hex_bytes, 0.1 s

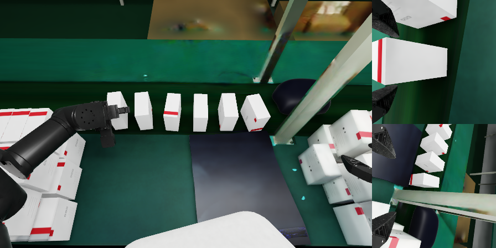R 470 516 215, -28 59 76, 94 -1 35, 92. L -328 770 513, -10 80 59, -99 -1 -16, 85. Camera 856, 0 87 50, 100 0 0

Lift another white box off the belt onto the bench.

80080080080080080000081280D7047ED7EB8020C6
